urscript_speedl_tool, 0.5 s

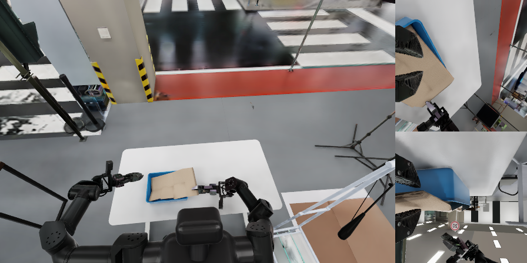R -40 1228 449, -100 9 2, -9 -100 0, 38. L -371 1074 487, 76 47 44, 64 -50 -58, 24. Camera 1298, 0 78 62, 100 1 0

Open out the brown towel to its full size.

speedl(in_tool([0.000, 0.001, 0.000, -0.01, 0.00, 0.00]), a=5) # right
rq_move(255) # right
speedl(in_tool([0.042, 0.034, -0.042, -0.03, -0.01, 0.66]), a=5) # left
rq_move(119) # left
